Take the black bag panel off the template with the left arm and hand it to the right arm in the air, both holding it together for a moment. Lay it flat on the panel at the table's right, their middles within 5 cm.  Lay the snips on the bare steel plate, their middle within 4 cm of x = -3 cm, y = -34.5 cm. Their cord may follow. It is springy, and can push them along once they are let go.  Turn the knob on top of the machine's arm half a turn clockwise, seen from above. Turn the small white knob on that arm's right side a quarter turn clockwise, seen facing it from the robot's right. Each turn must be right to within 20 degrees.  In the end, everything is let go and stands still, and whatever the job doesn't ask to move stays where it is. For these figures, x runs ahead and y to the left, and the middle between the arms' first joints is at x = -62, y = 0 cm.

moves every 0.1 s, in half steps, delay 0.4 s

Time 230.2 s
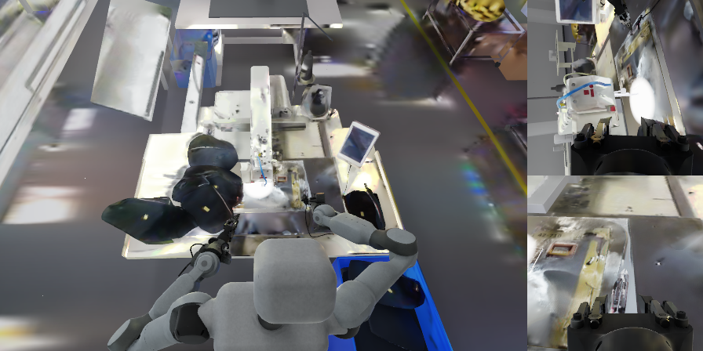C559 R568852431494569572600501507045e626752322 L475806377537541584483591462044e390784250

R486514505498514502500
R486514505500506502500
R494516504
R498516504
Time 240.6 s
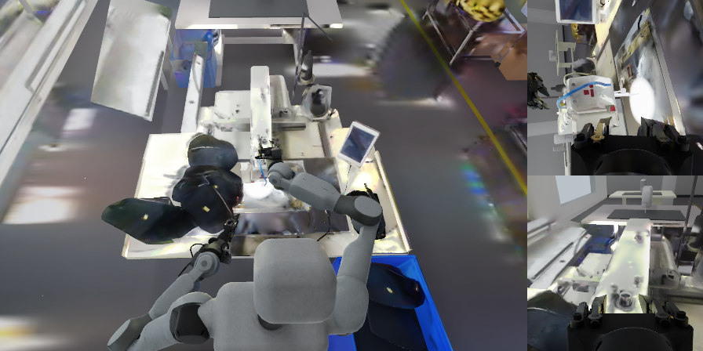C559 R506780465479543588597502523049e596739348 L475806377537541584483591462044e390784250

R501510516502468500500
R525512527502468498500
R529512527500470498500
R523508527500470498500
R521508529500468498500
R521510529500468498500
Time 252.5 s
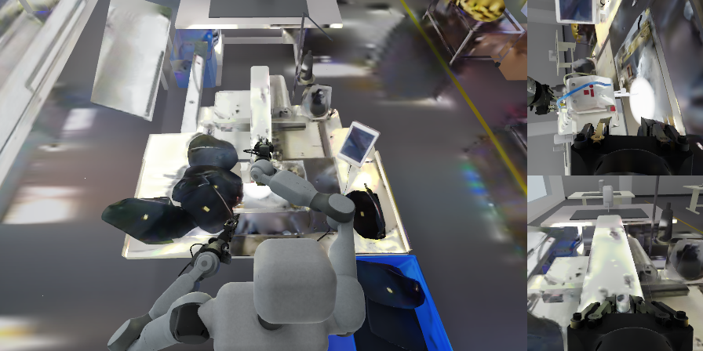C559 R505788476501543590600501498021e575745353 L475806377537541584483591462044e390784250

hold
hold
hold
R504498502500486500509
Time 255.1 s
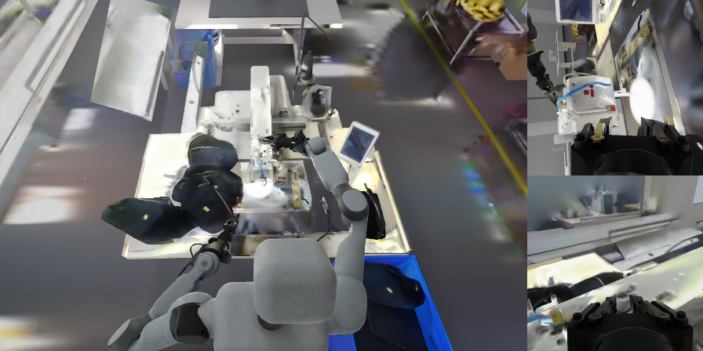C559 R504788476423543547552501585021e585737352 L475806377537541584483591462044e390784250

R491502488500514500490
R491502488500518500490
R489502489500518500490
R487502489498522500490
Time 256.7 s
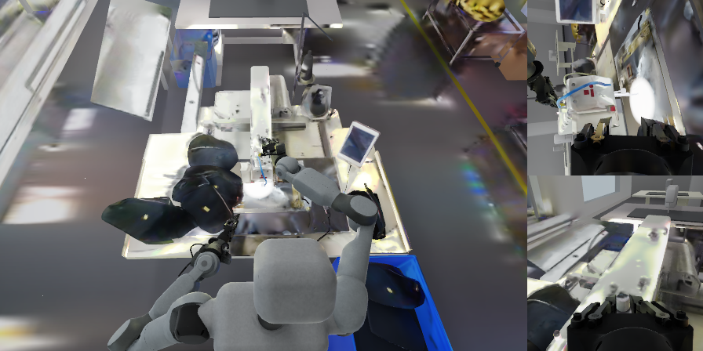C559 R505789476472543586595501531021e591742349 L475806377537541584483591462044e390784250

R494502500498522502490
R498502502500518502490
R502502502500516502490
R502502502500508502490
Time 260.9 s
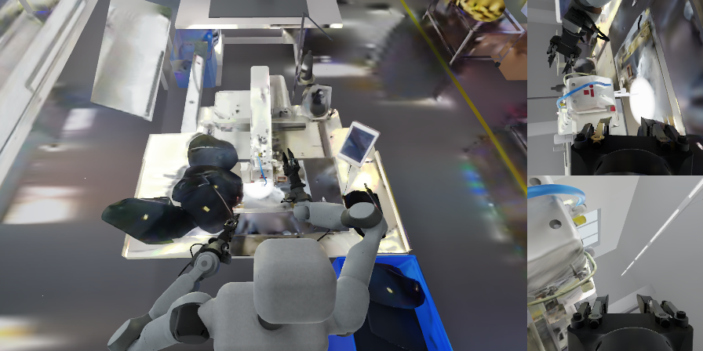C559 R532788457471476592540409489044e600743345 L475806377537541584483591462044e390784250

R498518496511494481500
R498518498509496484500e502520494
R494516496513494481500e502524494
R506520498511496481500
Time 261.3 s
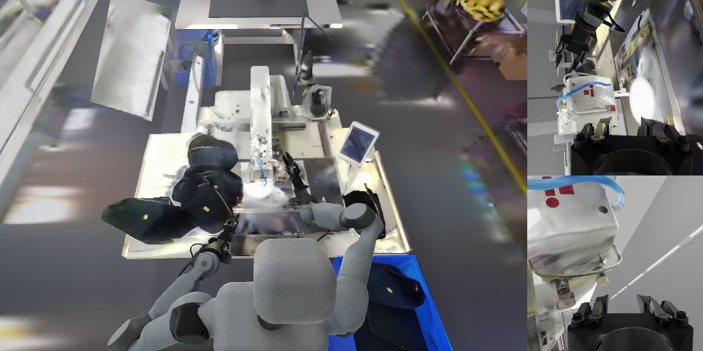C559 R531793455458470586522405478044e597747346 L475806377537541584483591462044e390784250

R502518496511496481500
R498514496513496483500
R498518496511496483500
R496516496509496486500
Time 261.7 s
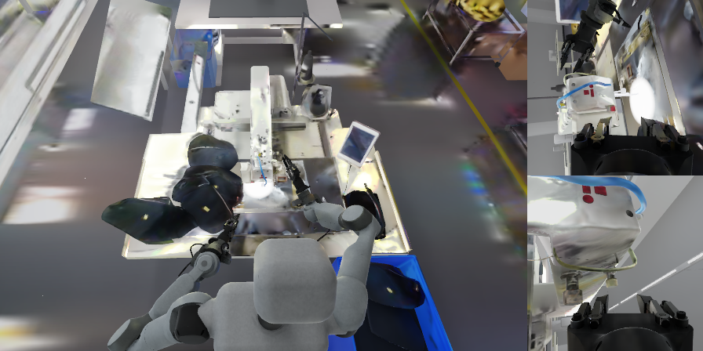C559 R530796454451469582512405471044e596750345 L475806377537541584483591462044e390784250

R498508498506498492500e506510494
Re510508494
R506500502
R504500502
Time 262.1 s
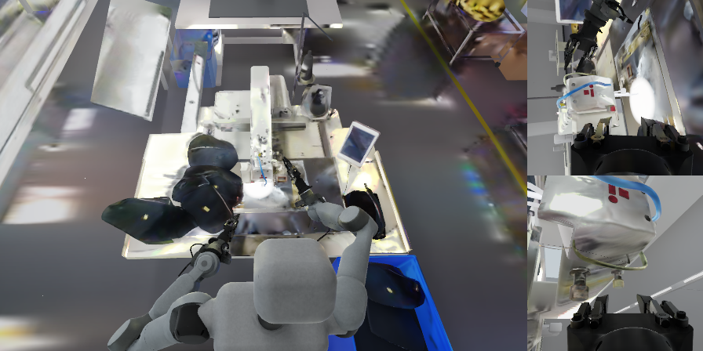C559 R530798453445469578502407464044e595752345 L475806377537541584483591462044e390784250

hold
hold
hold
R487496513
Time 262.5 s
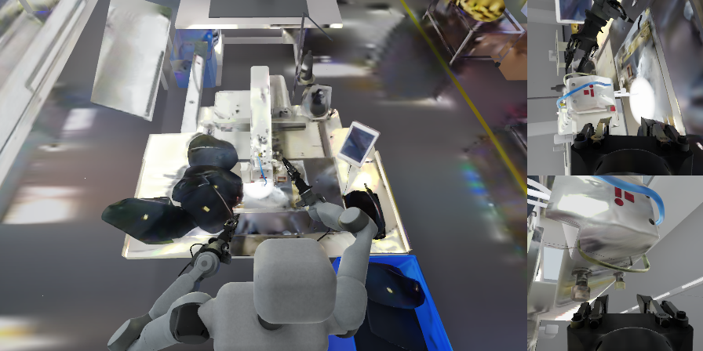C559 R529799453445469577501407463044e595754345 L475806377537541584483591462044e390784250

R475494523
R475492519
R479494517498500500500
R483496517
R483490515
R485490513
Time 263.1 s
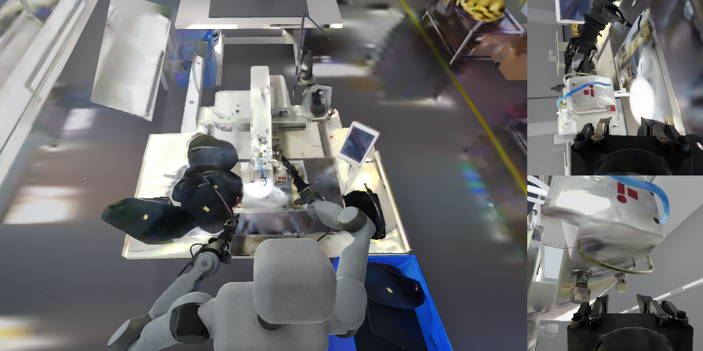C559 R526798456445469577501407463044e593754346 L475806377537541584483591462044e390784250

R489494511
R491494510500500500495e498508498
R491494510500500500495e498508498
R497494512
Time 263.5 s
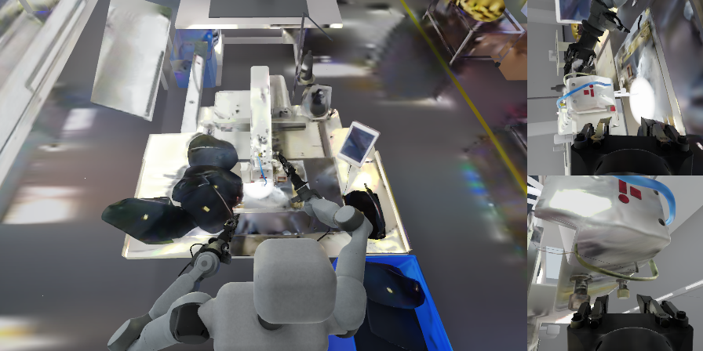C559 R523797459445470578500407464044e590754346 L475806377537541584483591462044e390784250

R495496510
R494498506500500502491
R496500502500500502491
R500502500500500500494
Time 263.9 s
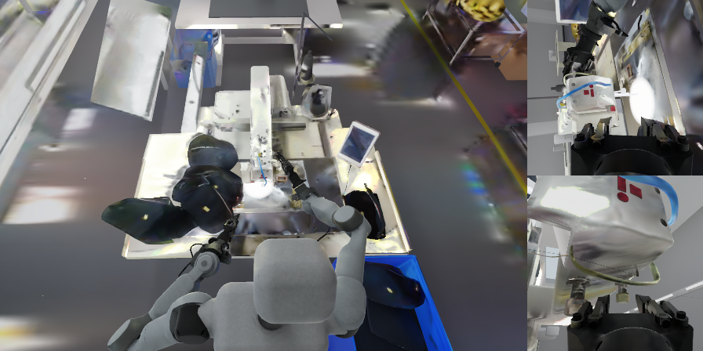C559 R522796461445470578500407464039e589755346 L475806377537541584483591462044e390784250

hold
hold
hold
hold
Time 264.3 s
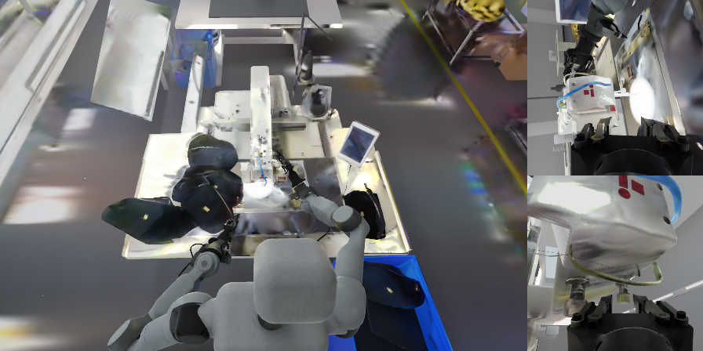C559 R521796461445470578501407464031e589755347 L475806377537541584483591462044e390784250

R500498500500500500480
R500498500500500500480
R500500500500500500487
R500502500500500500493
R500502500500500500493
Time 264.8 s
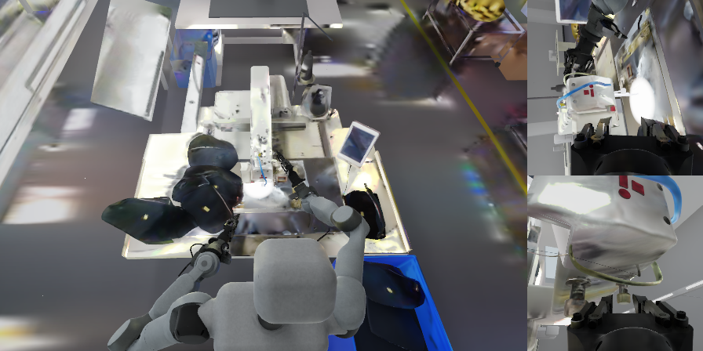C559 R521796461445470578501407464025e589755347 L475806377537541584483591462044e390784250

R500502500498500500493
hold
hold
hold
hold
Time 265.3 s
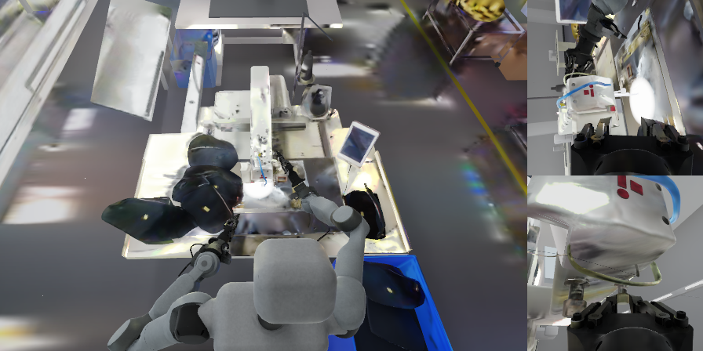C559 R521796461445469578501407464019e589755347 L475806377537541584483591462044e390784250

R500496500492500500490
R500490498486500499490
R500490498480500499490
R500488498478498501490
R500488500476498501490
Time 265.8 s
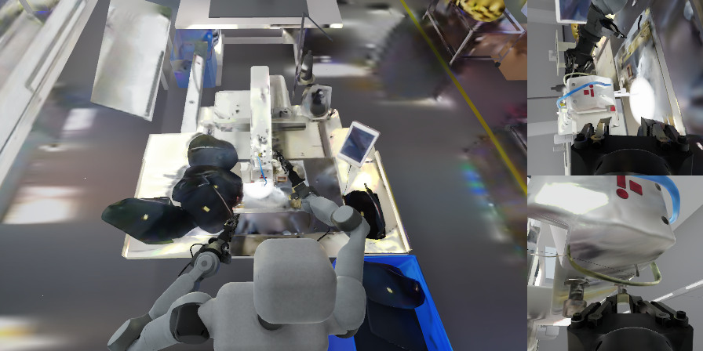C559 R521796461445471579501406466019e590753347 L475806377537541584483591462044e390784250

R500486500476500499490
R500486500474500499490
R500486502472500501490
R500486502470500501490
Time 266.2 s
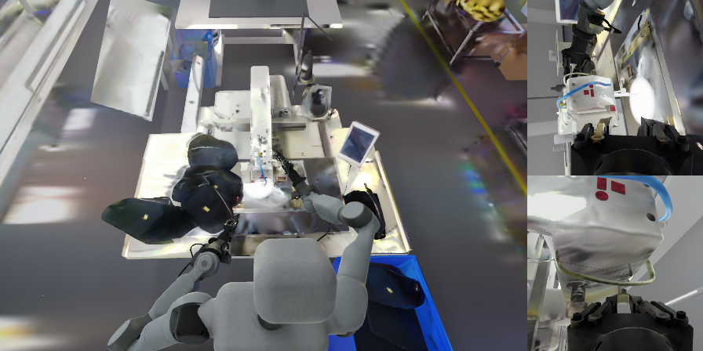C559 R521796462445486582500401483019e597744346 L475806377537541584483591462044e390784250

R500486504468500500490
R500486504466500500490
R500486506466500500490
R500486506466500500490
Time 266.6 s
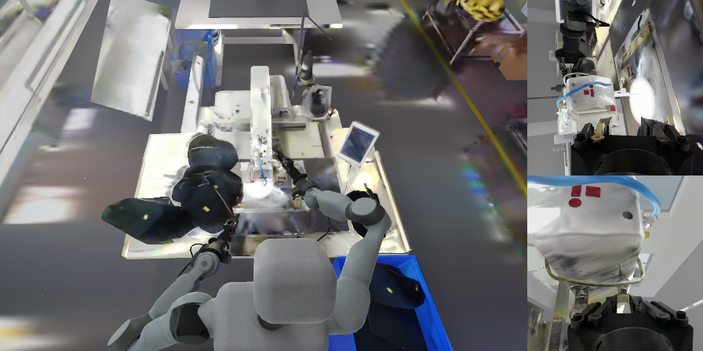C559 R521796462445505583500400506019e602733345 L475806377537541584483591462044e390784250

R500486508464500500490
R500488508464500500490
R500488508466500500490
R500490508466502500490
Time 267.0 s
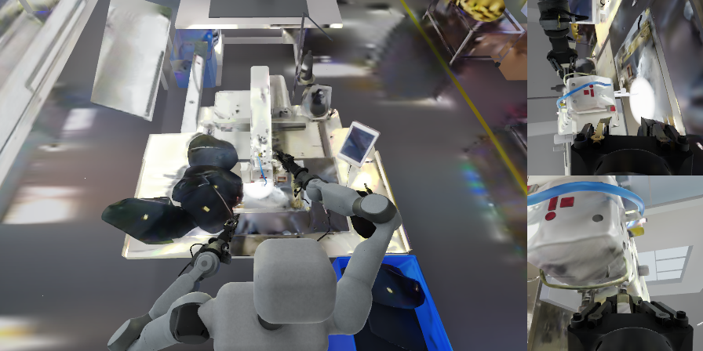C559 R521797462445528579499406533019e606722343 L475806377537541584483591462044e390784250

R500490510466502498490
R500492510468500498490
R500494510470500499490
R500494508472502499490
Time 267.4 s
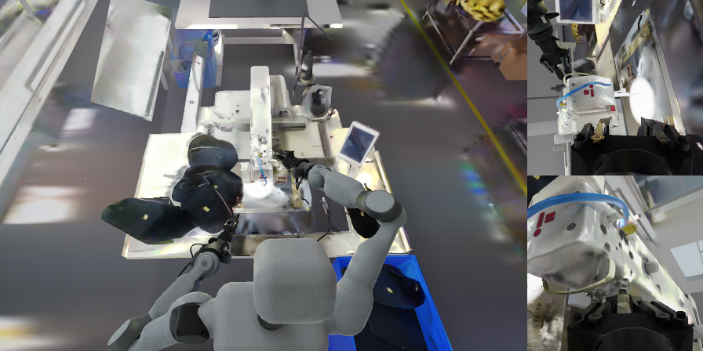C559 R521797462445549567499419559019e605715343 L475806377537541584483591462044e390784250

R500496508472502499490
R500496508472502497490
R500498508474500499490
R500498506478500499490
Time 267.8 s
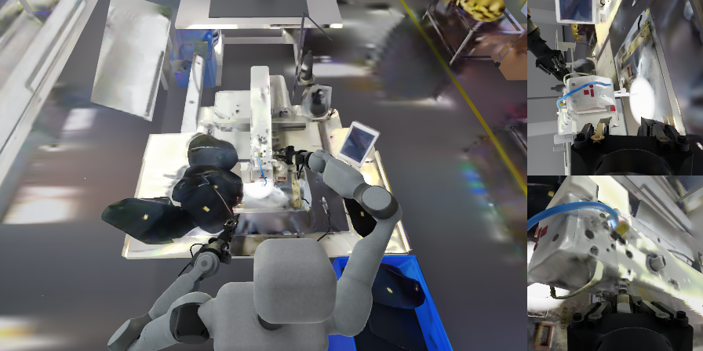C559 R521798461445565553499436577019e600713345 L475806377537541584483591462044e390784250

R500498506480502499490
R500500504482502499490
R500502500482500499490
R500502500490500499490
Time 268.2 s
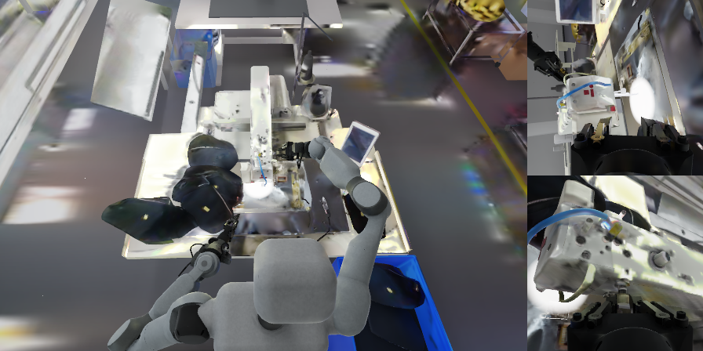C559 R521798461445574538498454589019e592714348 L475806377537541584483591462044e390784250

hold
hold
hold
R500500502500500500520
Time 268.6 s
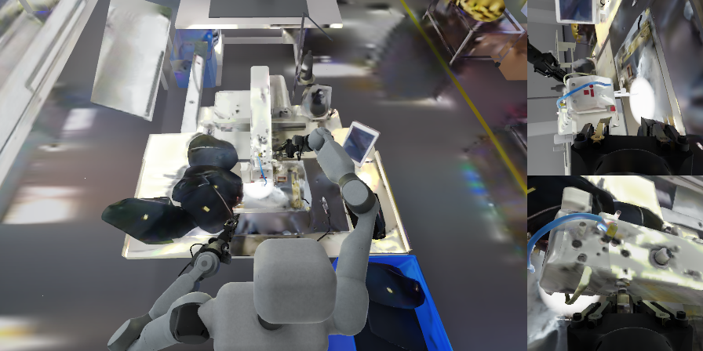C559 R521798461446579529498464593019e586716351 L475806377537541584483591462044e390784250

R500500502500500500520
R500500502502502500516
R498498500502500500505
R500496500
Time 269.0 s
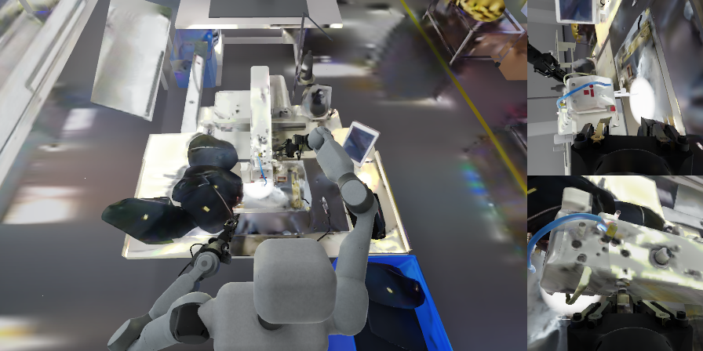C559 R521799461446579529498465594022e585717351 L475806377537541584483591462044e390784250

R502496502
hold
R522478493
R549456486
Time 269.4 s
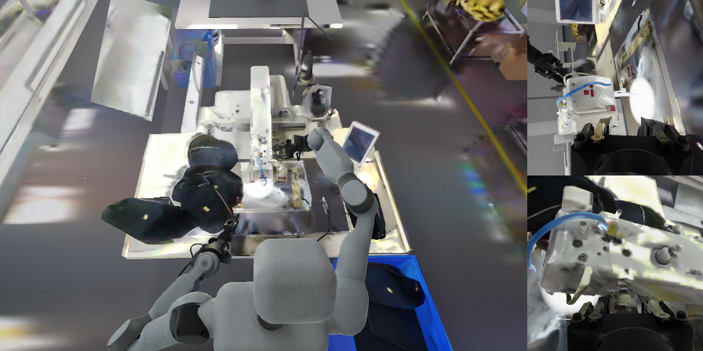C559 R521799461446579529498464593038e586716351 L475806377537541584483591462044e390784250

R569442485
R571442482
R541466488
R516488497
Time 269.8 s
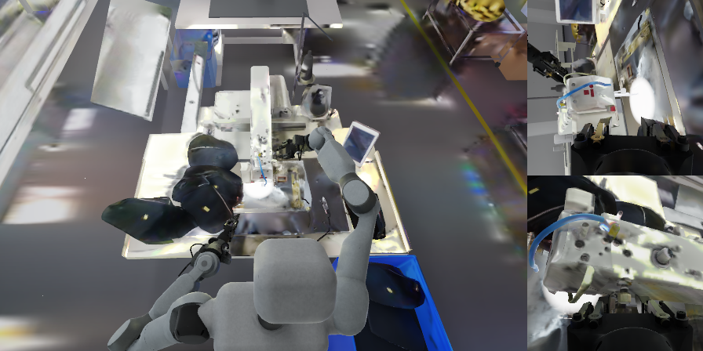C559 R524795459446579529498464593038e589714350 L475806377537541584483591462044e390784250

R500504496
R502504498
R502504498
R502504498
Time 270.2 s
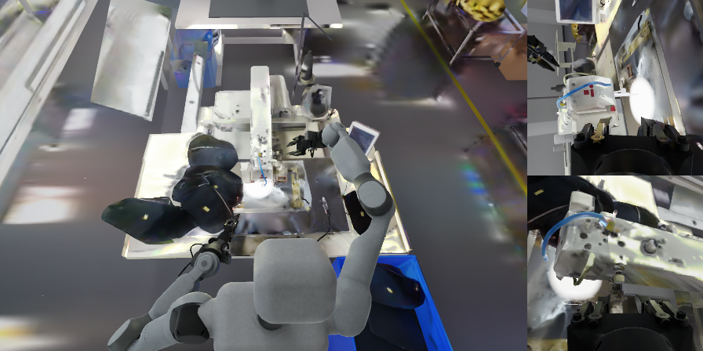C559 R533787457446579530499464593038e596709346 L475806377537541584483591462044e390784250

hold
hold
hold
hold
hold
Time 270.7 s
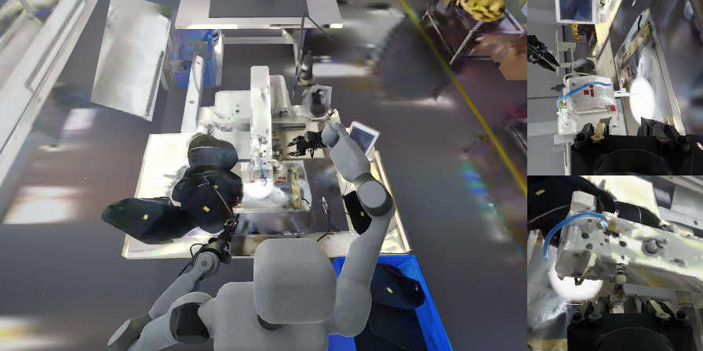C559 R533788457446579530498464593038e596709346 L475806377537541584483591462044e390784250

hold
hold
hold
hold
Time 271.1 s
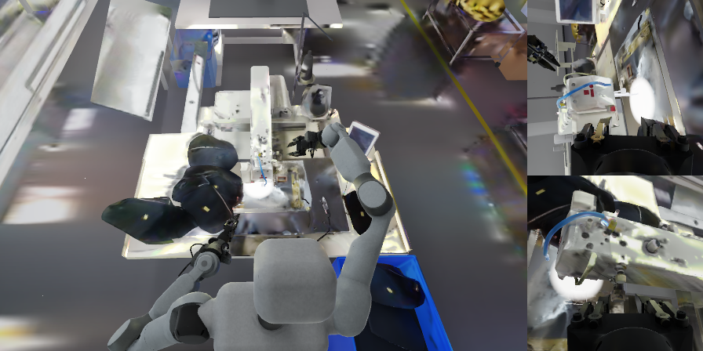C559 R533788457446579529498464593038e596709346 L475806377537541584483591462044e390784250

hold
hold
hold
hold
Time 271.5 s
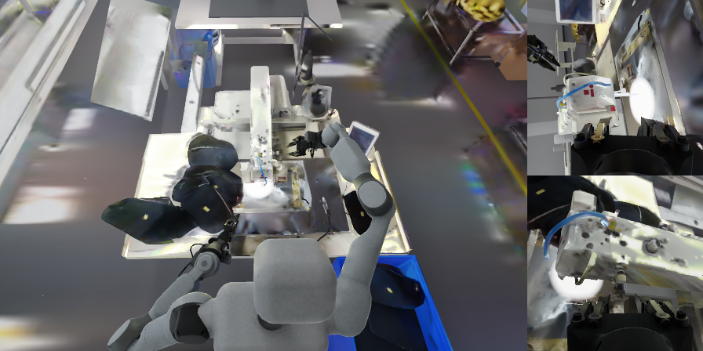C559 R533788457446579529498464593038e596709346 L475806377537541584483591462044e390784250

hold
hold
hold
hold
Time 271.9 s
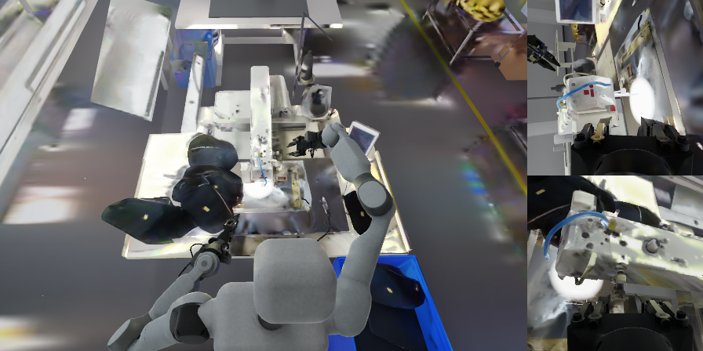C559 R533788457446579529498464593038e596709346 L475806377537541584483591462044e390784250

done
